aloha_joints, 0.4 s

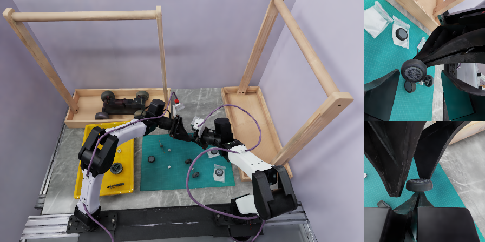R joints 13 78 38 5 -39 -31, 322 -131 122, 47 77 -44, 88 -47 12, 1. L joints -35 124 87 4 61 -21, 330 -105 134, -16 -95 -27, -66 -10 75, 65. Camera -156 -49 972, 57 -3 -82, -5 -100 1
[-0.617, 2.170, 1.518, 0.065, 1.065, -0.369, 0.75, 0.232, 1.365, 0.666, 0.087, -0.678, -0.541, 0.01]

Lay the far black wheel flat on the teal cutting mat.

[-0.619, 2.171, 1.514, 0.077, 1.022, -0.377, 0.76, 0.232, 1.365, 0.666, 0.087, -0.678, -0.541, 0.00]
